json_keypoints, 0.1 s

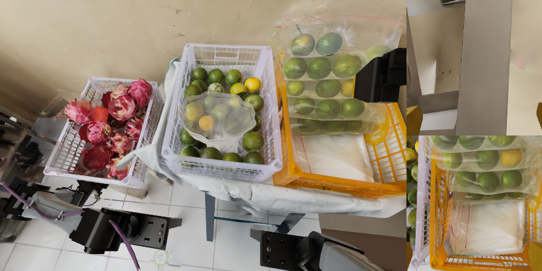R 277 -269 990, 47 2 -88, 3 -100 -1, 93. L 192 613 364, 87 6 -48, -1 99 11, 92. Camera 58 -5 1238, 40 12 -91, 13 -99 -7
{"right": {"points": [220.4, -271.7, 1095.7, 275.3, -212.7, 990.4, 278.8, -325.6, 989.5]}, "left": {"points": [87.1, 605.5, 421.7, 191.5, 668.1, 369.7, 192.2, 557.0, 357.5]}}

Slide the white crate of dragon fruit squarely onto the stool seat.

{"right": {"points": [220.3, -271.7, 1095.8, 275.1, -212.6, 990.4, 278.7, -325.5, 989.6]}, "left": {"points": [41.5, 604.3, 432.6, 143.0, 670.2, 378.2, 138.8, 559.8, 354.2]}}
